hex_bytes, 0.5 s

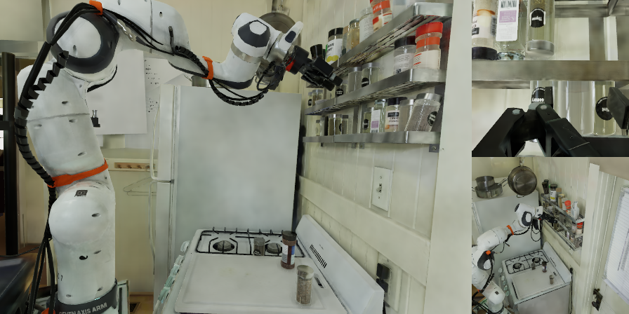R 289 -181 717, 87 50 -4, 4 2 100, 54. Camera 473, 0 8 100, 100 -5 0

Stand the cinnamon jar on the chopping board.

7417F894F8008108045EE
